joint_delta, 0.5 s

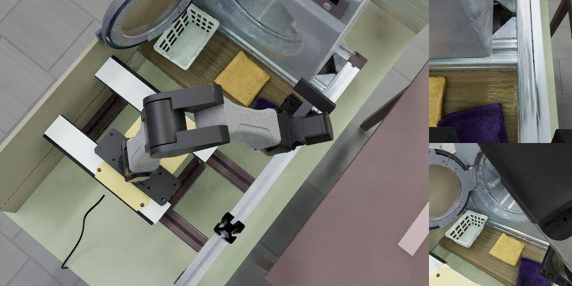R joints -43 107 51 -12 -25 -37, 282 -199 59, 54 7 -84, 0 -100 -9, 31. Camera -15 -230 1259, 14 11 -98, 62 -78 0

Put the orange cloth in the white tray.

R560340485401543565499
